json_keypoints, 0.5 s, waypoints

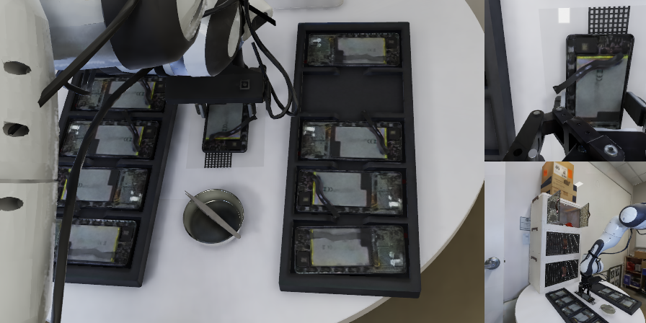R 640 -32 9, -1 0 -100, -1 100 0, 71. Camera 0 -207 864, 53 14 -83, 8 -99 -12
{"arm": {"points": [641.0, -32.3, 129.2, 640.3, -77.6, 9.2, 639.7, 13.2, 9.3]}}

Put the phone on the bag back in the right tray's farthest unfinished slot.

{"arm": {"points": [642.0, -51.9, 189.2, 635.9, -85.8, 69.3, 647.2, -18.5, 69.1]}}
